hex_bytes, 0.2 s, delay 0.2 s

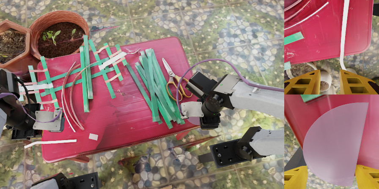R 230 730 196, 4 100 -4, -2 4 100, 53. L -323 632 133, 0 100 -2, 6 -2 -100, 18. Camera 743, 0 93 36, 100 0 0

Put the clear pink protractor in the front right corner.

7FB7F17FC80E8047FF453800800800800800800CA1
